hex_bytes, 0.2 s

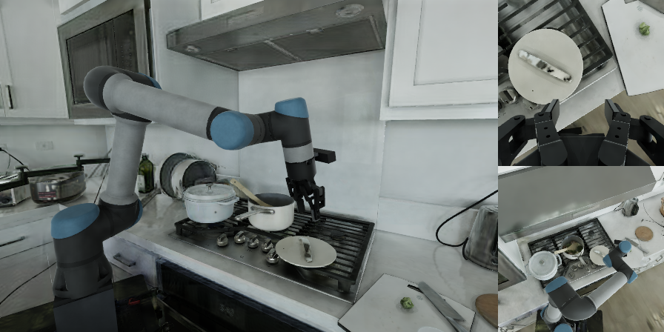R 161 235 628, 21 97 12, 41 3 -91, 55. Camera 475, 0 17 99, 100 1 0

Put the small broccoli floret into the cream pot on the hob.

93BA0092E83385B7065A5
